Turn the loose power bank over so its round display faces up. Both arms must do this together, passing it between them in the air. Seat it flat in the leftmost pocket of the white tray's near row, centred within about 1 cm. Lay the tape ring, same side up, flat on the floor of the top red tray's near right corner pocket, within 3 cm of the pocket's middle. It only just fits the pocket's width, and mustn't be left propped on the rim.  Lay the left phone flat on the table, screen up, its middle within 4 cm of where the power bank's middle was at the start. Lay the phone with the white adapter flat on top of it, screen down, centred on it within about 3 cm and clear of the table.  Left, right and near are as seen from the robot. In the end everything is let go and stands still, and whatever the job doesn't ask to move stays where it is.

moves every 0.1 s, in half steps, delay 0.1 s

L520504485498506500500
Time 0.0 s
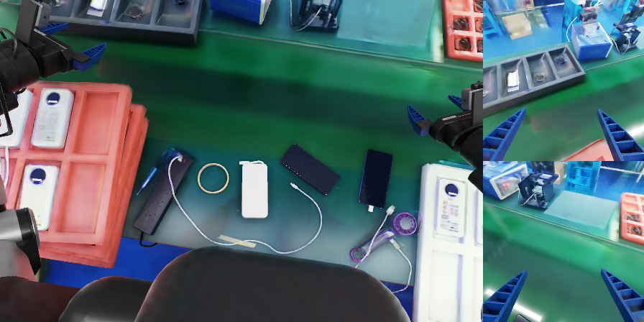C576 R619696335482558580597499523102e608629222 L414669365542556571587497450102e398642253

L540508468496512503500
L554514457493522505500
L557516453491530507500
L556512453491532507500
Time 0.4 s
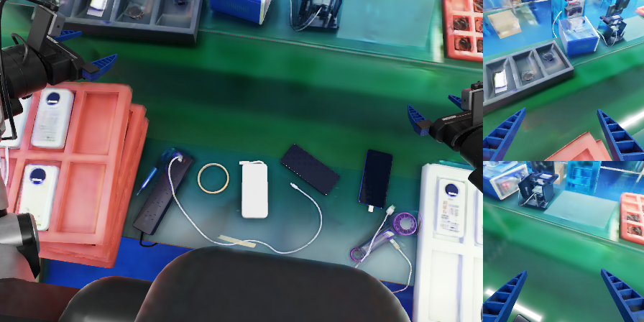C576 R619696335482558580597499523102e608629222 L422671359549560564581497441102e398643251

L554512455491532507500
L556512457491534509500
L556512455494534511500e479470509
L554512455494534511495e475466508
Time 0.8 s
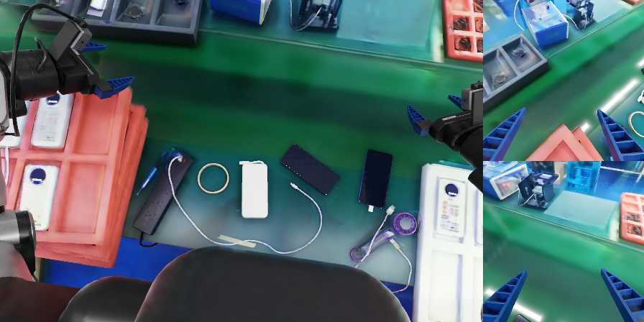C576 R619696335482558580597499523102e608629222 L434674349558566547565497424102e397641253

L551520452492534513495
L554520453494534511500
L556516455496534511500
L554516455496534511500e489470522
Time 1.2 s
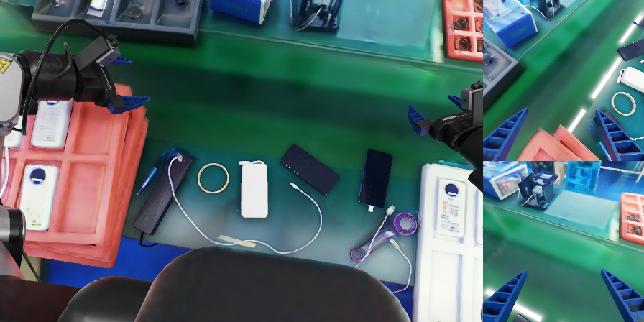C576 R619696335482558580597499523102e608629222 L443677341562572531547498412098e395637255

L556518457496534513500e488464524
L550522456496534515500
L556520455498536512500
L554522455500534512495
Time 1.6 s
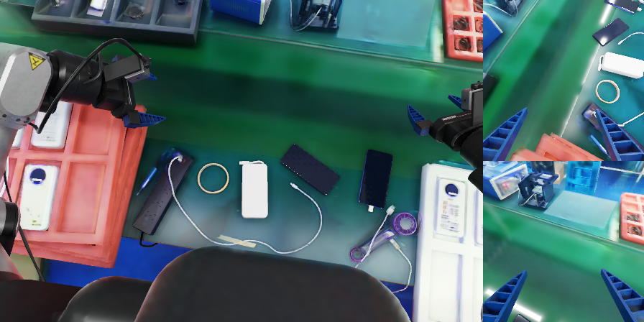C576 R619696335482558580597499523102e608629222 L454681332561578514525498403098e394632260

L556524455500534512495e509478529
L554524455500534512500e507472533
L548524456500534514500
L550524456500534512500
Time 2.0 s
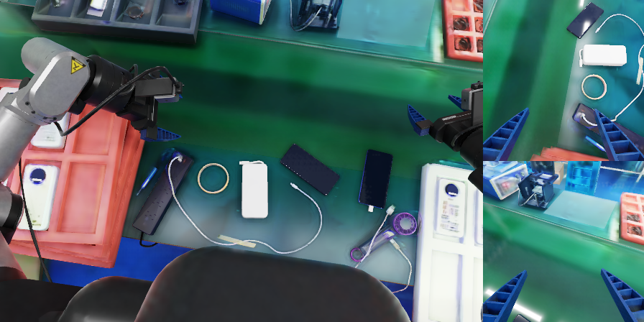C576 R619696335482558580597499523102e608629222 L466687322555584498498499400093e398630266

L554526457502536512500
L554528457504536512500e528482536
L554526455504534512500e528478536
L546528458504534514500
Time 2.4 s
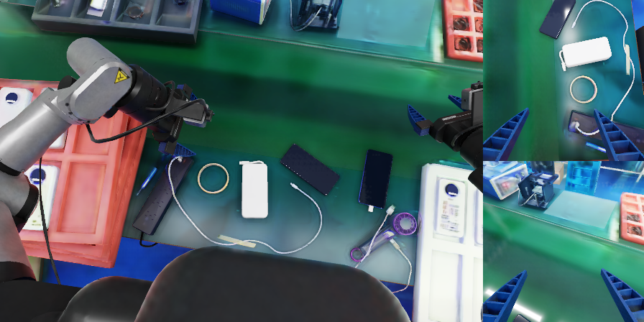C576 R619696335482558580597499523102e608629222 L477692313546588487474499403093e404629272

L550530458506536511500
L552530458506536511500
L550530458506534511500e546484533
L552532458506534511500e548478535
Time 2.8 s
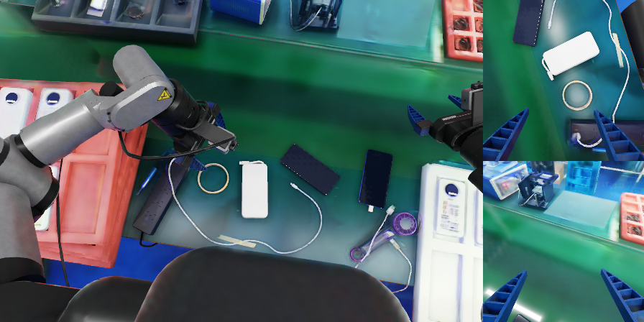C576 R619696335482558580597499523102e608629222 L487698304534592481452499412093e413630277

L547534460508534511500
L549534460509534509500
L549534460509534509500
L547534460507536509500e564490523
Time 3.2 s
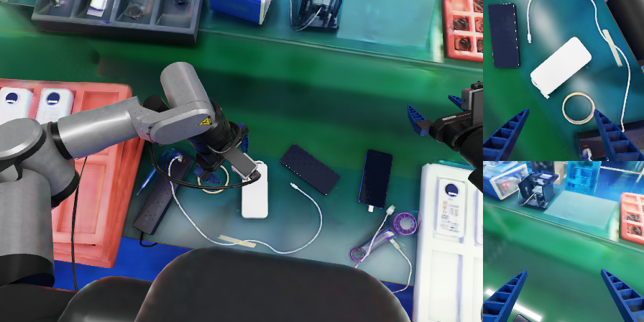C576 R619696335482558580597499523102e608629222 L497705296523595479432500426093e423628282

L545532463507534509500e564484523
L522518483507520507500
L520514485507522505500
L522518483509528505500
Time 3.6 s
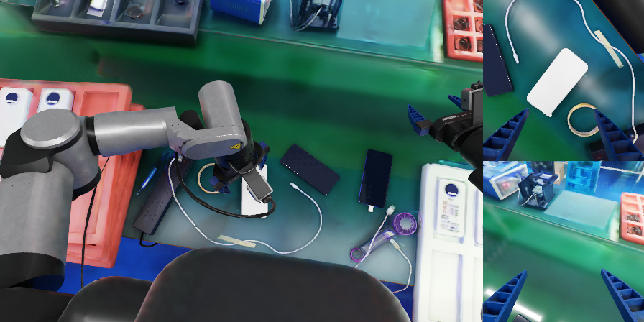C576 R619696335482558580597499523102e608629222 L504710290514597480420499439093e433627285

L520512483507520503500e532484511
L512510488507520505500e530476512
L513510492511528506500
L511508492507520503500
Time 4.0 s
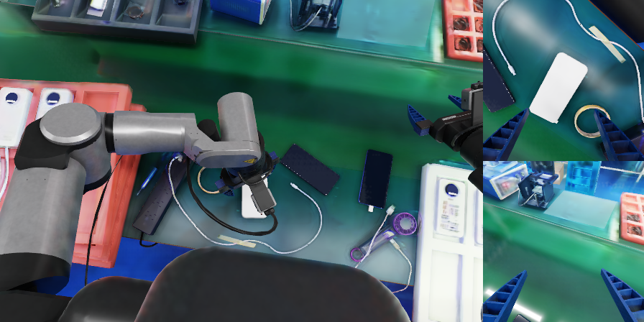C576 R619696335482558580597499523102e608629222 L507713288509598483412500453093e440625287

L509506493507520503500
L507508495511528504500
L509506493509522503500e523480507
L505504495508520501500e521478507
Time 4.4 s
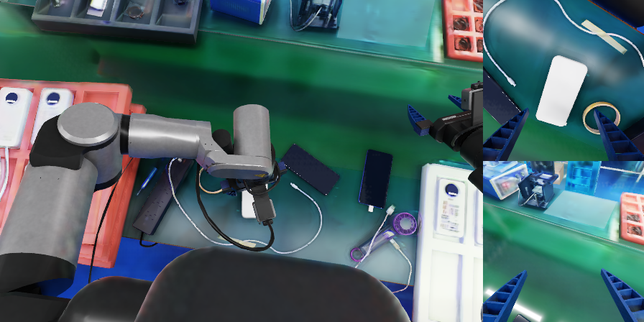C576 R619696335482558580597499523102e608629222 L509715286503599489404500470093e446624287

L506504497510528502500
L509506493512534502500
L509506493512534502500
L507506493508526501500
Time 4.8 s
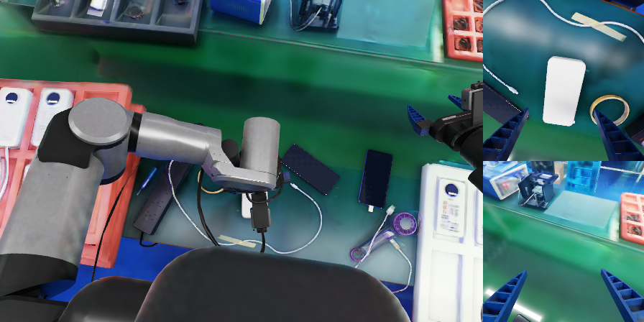C576 R619696335482558580597499523102e608629222 L511716285501600496401500490093e449622288

L509504493506518499500
L505502495504508499500e512490502
L504500497e510490502
L500500500
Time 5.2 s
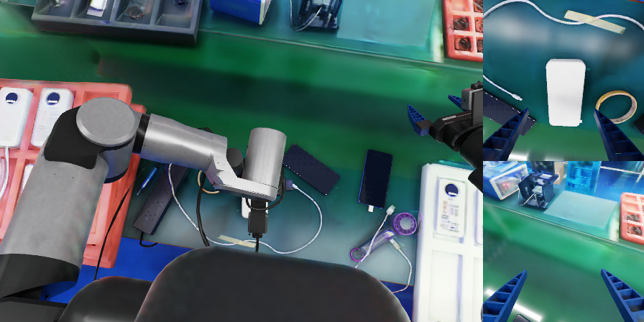C576 R619696335482558580597499523102e608629222 L512717284501600499400501500093e451621288

hold
hold
L500522500500504500495
L496542501500506500495
L492556501498508502500
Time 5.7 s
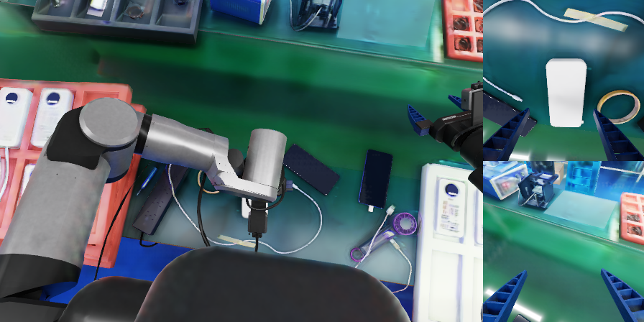C576 R619696335482558580597499523102e608629222 L512718284501600500400501501091e452621288

L494558499498510502500
L496550499
L496542499
L498532500
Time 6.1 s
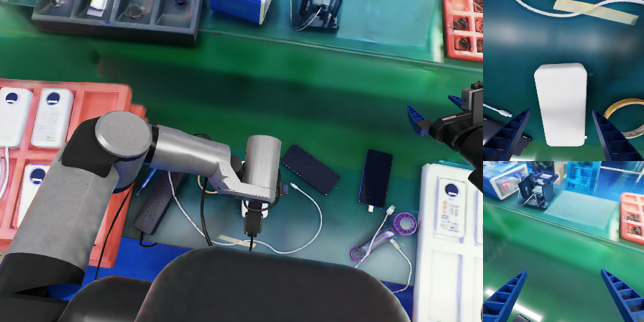C576 R619696335482558580597499523102e608629221 L511730284500600499400500507088e454627285

L498524498
R478494489502498500500 L500518498
R456490478502494502500 L500516498
R441490469504486501500 L498512500
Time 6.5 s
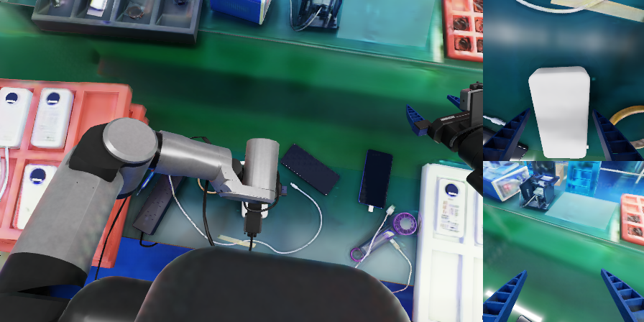C576 R618695335482557580597499522102e608629220 L511734284500600499400500507088e455629283

R440488467508482501500 L498510500
R440486467509482503500 L500506500
R438488467509482505500
R434486468509482505495 L500502498500500500460
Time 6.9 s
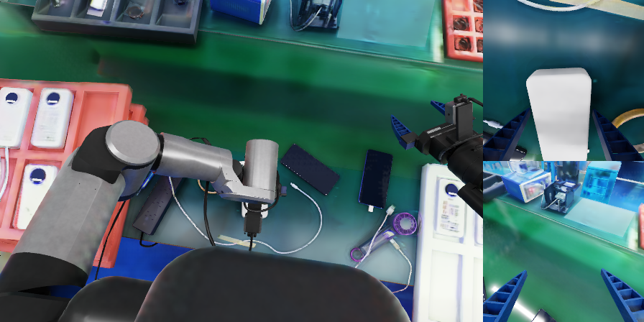C576 R604692328471552580594498535102e609630211 L511736284500600499400500507088e456630282

R436486467507484505494 L498502498500500500460
R436486467509482505495 L498502498500500500460
R434486468509482507500 L500500500500500500460
R436486467507482507500 L500486500500500500460e490502502
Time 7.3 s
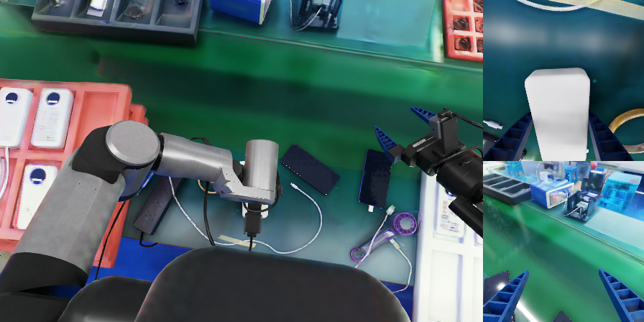C576 R591689321459546579588498547097e607632205 L511736285500600499400500507070e455630282

R436484467507482507500 L500472500500500500460e487496506
R437484469509482507500 L502462502
R436486467509482507500 L501460504
R436486467507482507494 L501460506492492499490
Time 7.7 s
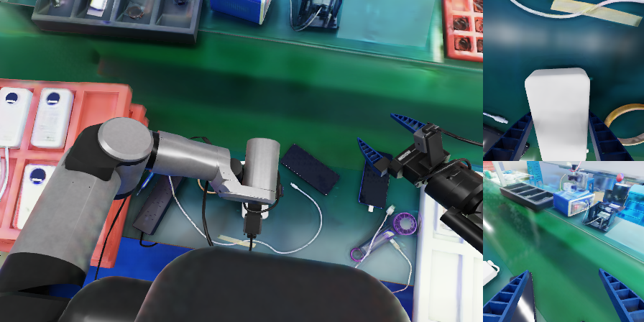C576 R578686315447540575581499558096e605635200 L511731284500600499400500507070e454629283

R437484469507482507494 L501460504486484500490
R437484469507482507495 L500460510480476499490
R437484469507482507500 L499460508473474498490
R436484467507482507500 L500462510473472498490
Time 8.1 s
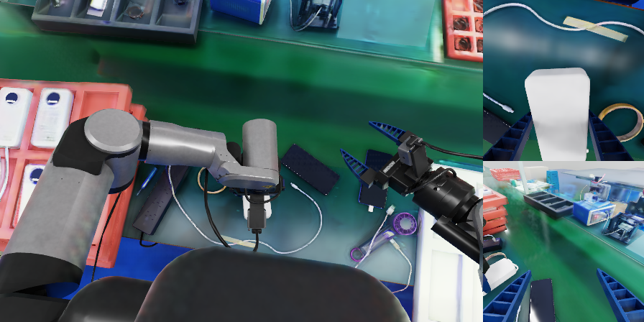C576 R566683309436534569573499568090e603637197 L511723283501599486400500495070e451626285

R436484467507482507500 L501462506473472496490
R436484467505482509500 L499462506473472494490
R434484468505480509500 L497462509473472494490
R434486468505480509500 L499462508472472492490
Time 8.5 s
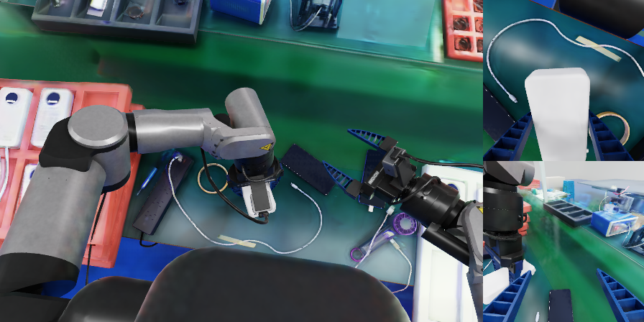C576 R553680302426527561563499577090e601639196 L511716284508594467403500476070e448626286

R435484470505482509500 L499460508474472490490
R439484471505482509500 L497460509474472490490e471490507
R443484470505482509500 L499462506474472488490e470490505
R452486477505482509500 L500462510476472488490
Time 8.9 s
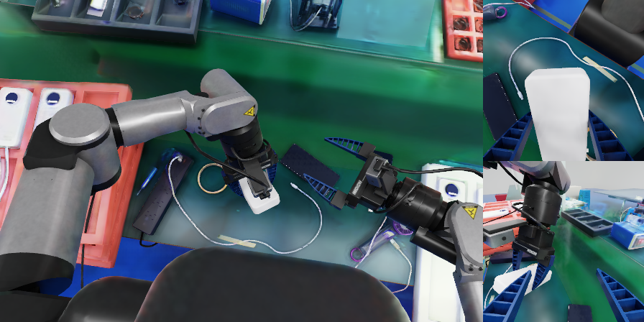C576 R541677296417520552553500585090e599642196 L511708284522585452409500458070e442625287

R457488480505480509500 L497462509476472486490
R468492487503482508500 L497460507475472484490
R474494488503482508500 L497460507477472483490
R480494491503482510500 L499460506477472481490
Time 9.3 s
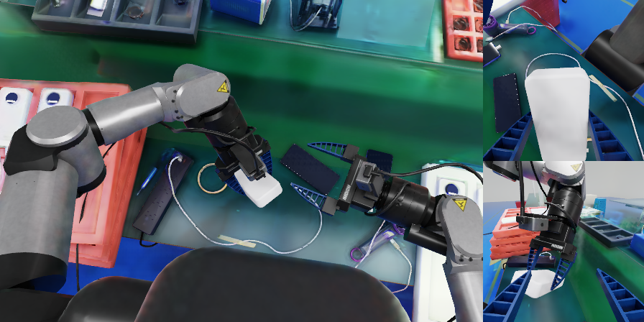C576 R533675292410515542542500591090e597644199 L511702285539574445418500443071e436626286

R483496493503482510500 L501460506477474481490
R485498496503482510500 L501460506479474479490e451504487
R487496496502482510500 L499458506481472479490e447504482
R488496498502484510500 L495462505483472478490
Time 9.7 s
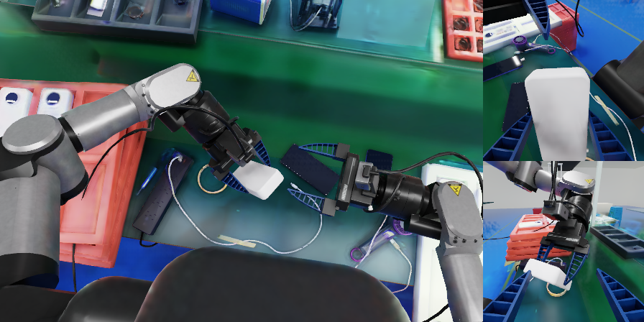C576 R529674289404507528528500596090e595646208 L511693287561556444432500426071e425629283

R490498498503484510500 L499460504482472476490
R490498498501486508500e506490540 L499458506484474476490
R490498498501492504500e513486530 L497458507484474476490
R495504497 L499458506486472474490
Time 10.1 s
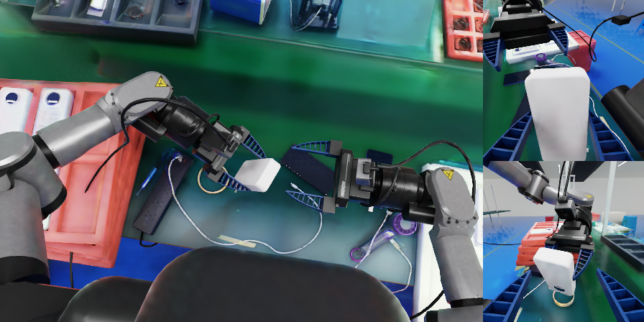C576 R527673288402500518518499598090e594646216 L511685288579539452448500415071e415632276

L499460506486472472490
L497458507488474472490
L497460507490474473490
Re514486510 L497474505494484485490
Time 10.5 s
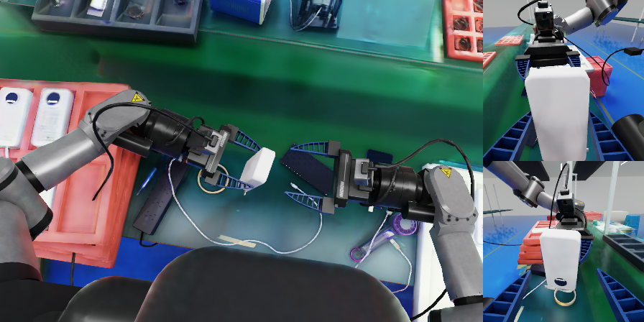C576 R527674288401500517517500599090e596645217 L511678289592519467466501406071e407637268

Re516484510 L496476503496486486490
R499506496 L499470506495484483490
L498472502495486483490
L498482502496490488490
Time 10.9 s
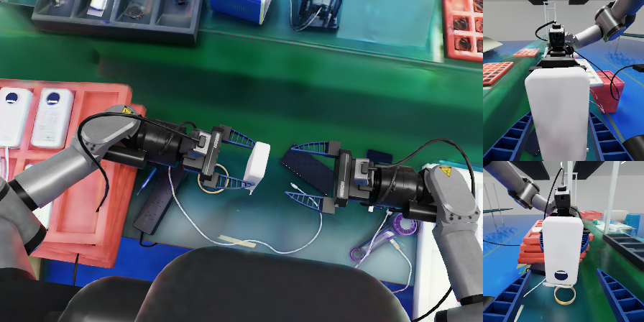C576 R527674288401501517517499599090e597643217 L510673290597508477477500403071e403641261

L500480502499494492490
Re514484510 L502478502499496492490
Re514484512 L500476502499496492490
R502504498 L500478502499496494490
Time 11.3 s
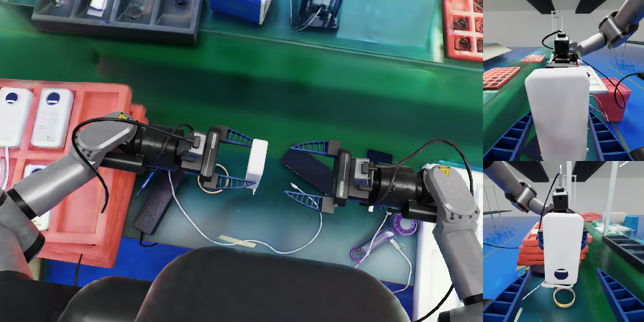C576 R527673288401500517517499599090e598642218 L510671290598502481481500402071e402642258

L500480502499496494490
L498486502
L498492502
L500492502
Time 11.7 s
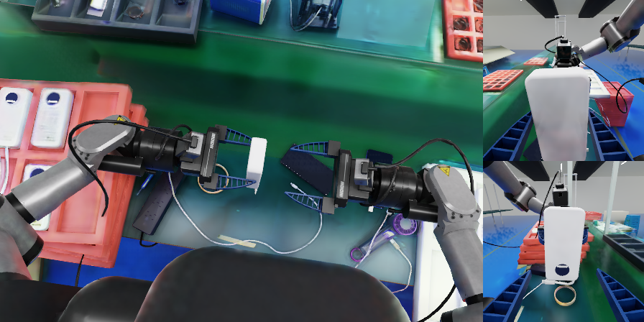C576 R527674288401500517517500599090e599642218 L510669290599500484484500401071e401643256

L500492502
L500492502
L500492502
L500494500
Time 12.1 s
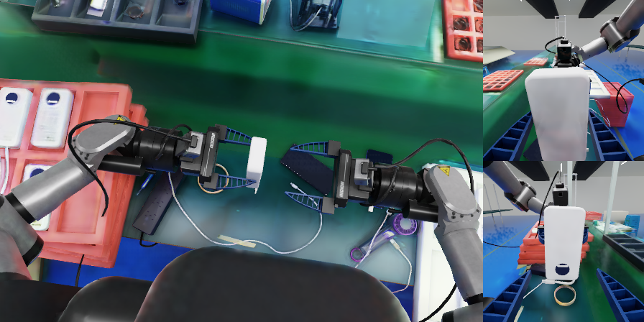C576 R527674288401500517517500599090e599641218 L510668290599500484484500401071e401643256

hold
hold
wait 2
R480500503498500500500
R460502506496500503500
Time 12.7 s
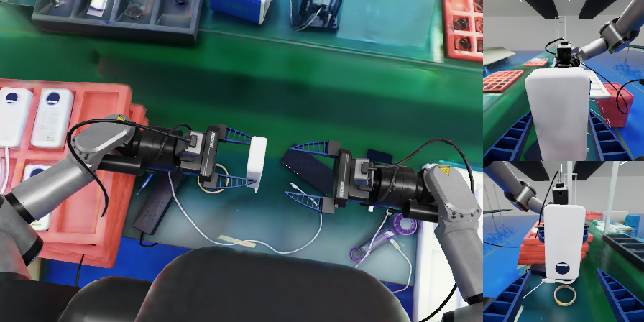C576 R526674288401501517517500599090e599641219 L510668290599499484484500401071e401642256

R450500504492498503500
R454500503490498503500
R474498502
R478498501
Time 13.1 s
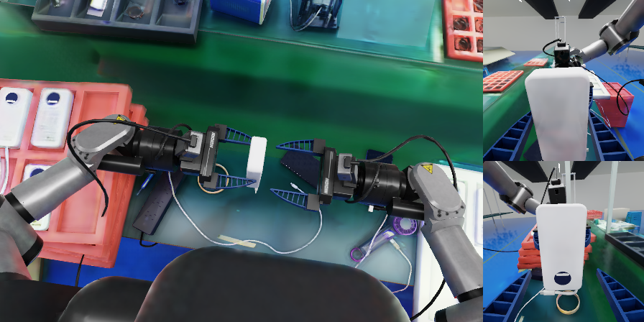C576 R519674289401500517517505598090e597643220 L510668290599499484484500401071e401642256

R476500502
R480498499
R484498500
R482498503
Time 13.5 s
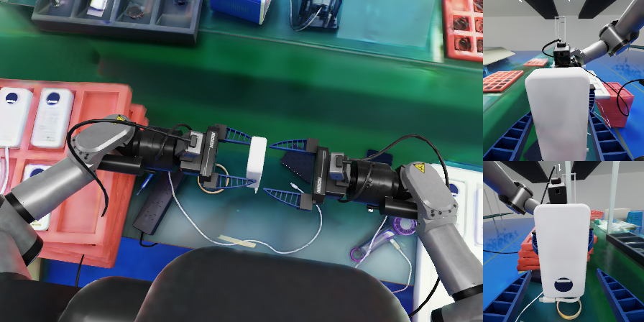C576 R515674290401500517517505598090e596644220 L510668290599499484484500401071e401642256

R486498500
R488498500
R488500500
R484500500
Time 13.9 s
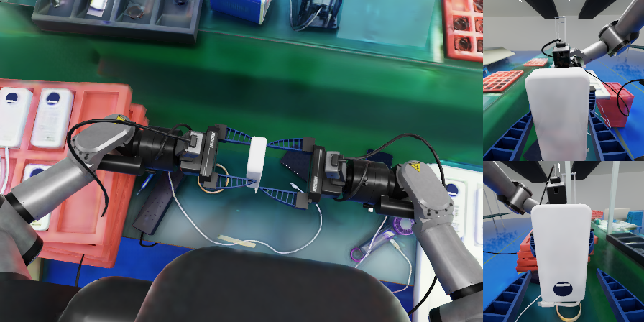C576 R513674290401500517517505598090e596644220 L510668290599499484484500401071e401642256

R484500500
R484498500
R486498500
R490498500500500502460
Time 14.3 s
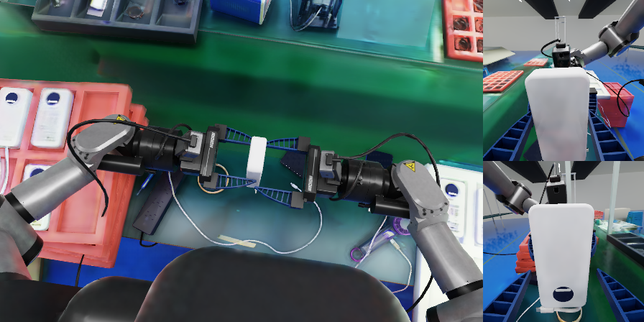C576 R511674291401500517517505598090e595645221 L510668290599499484484500401071e401642256

R494498499498500502460
R496500499498500500460e503496504
R498500500500500500460
R498500500500500500460
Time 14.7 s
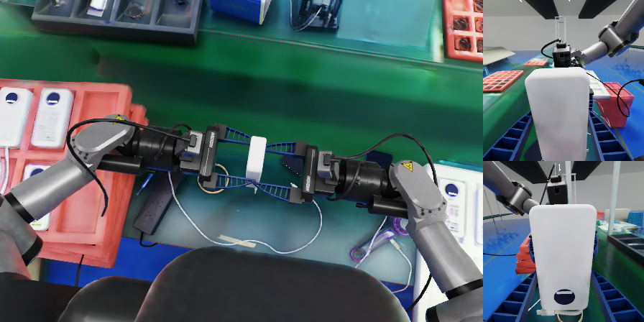C576 R510674291401500517517505598070e595645221 L510668291599499484484500401071e401642256

R498500500500500500460
hold
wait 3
L500502500500500500522
L500502500500500500522
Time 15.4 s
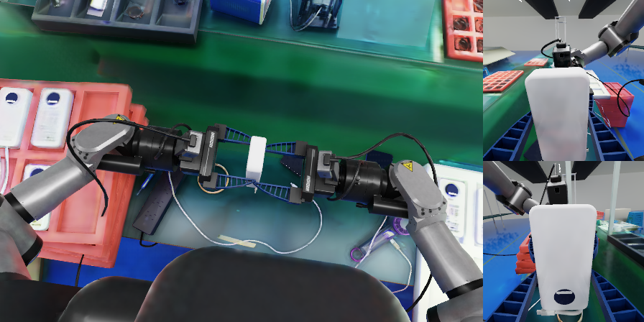C576 R510674291401500517517505598070e595644221 L510668291599499484484500401071e401642256

L500500500500500500519
R500496500
R500496500
R500496500 L498504502
